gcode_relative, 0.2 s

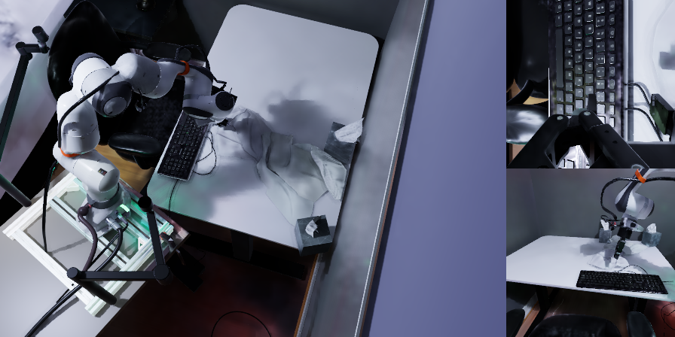R 498 -65 114, 10 44 -89, 37 -85 -38, 52. Camera -188 -884 1710, 35 29 -89, 64 -77 0

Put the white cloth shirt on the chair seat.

G91 G1 X0.6 Y-1.7 Z5.5 A-0.2 B0.0 C0.2 S51.8
